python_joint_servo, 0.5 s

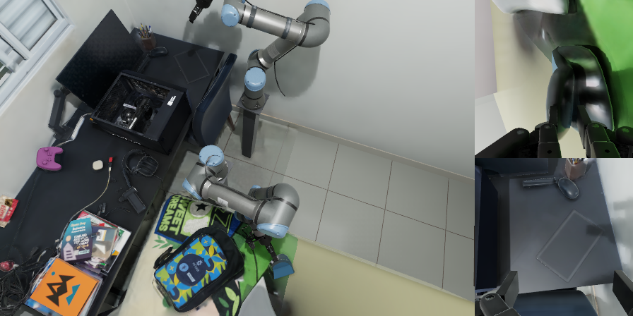R joints -72 -54 -112 -76 81 15, 377 -318 627, 50 -1 -87, 0 -100 1, 87. L joints 87 -163 -129 77 65 113, -502 532 69, -72 46 -52, 36 -39 -85, 21. Camera -317 621 1548, 16 -33 -93, -90 -44 0
right.servo_j([-1.255, -0.935, -1.949, -1.326, 1.414, 0.261])
right.gripper.move(0.087)
left.servo_j([1.514, -2.853, -2.244, 1.350, 1.128, 1.978])
left.gripper.move(0.021)

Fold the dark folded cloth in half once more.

left.servo_j([1.519, -2.571, -2.445, 1.065, 1.224, 2.062])
left.gripper.move(0.038)
